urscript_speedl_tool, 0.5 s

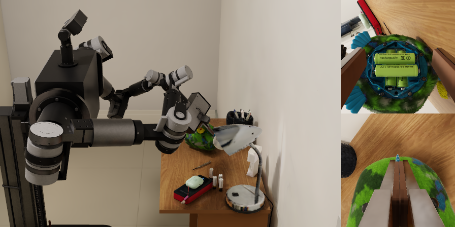R 163 984 1873, 61 78 14, -50 52 -70, 0. L 48 1027 1999, 21 34 -92, 35 85 39, 56. Camera 1083, 0 43 90, 100 0 0

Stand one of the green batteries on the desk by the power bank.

speedl(in_tool([-0.001, 0.001, 0.000, 0.00, 0.00, 0.00]), a=5) # right
rq_move(255) # right
speedl(in_tool([-0.002, -0.004, 0.034, 0.01, 0.01, -0.01]), a=5) # left
rq_move(60) # left
